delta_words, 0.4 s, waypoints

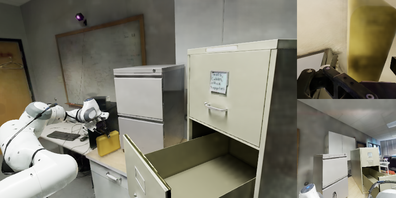R -370 589 1219, 22 95 21, -67 -1 74, 83. Camera 738, -1 24 97, 100 5 0

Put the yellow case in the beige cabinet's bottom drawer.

R right 6 down 20 away 13 ccw 1 tipright 1 open 1
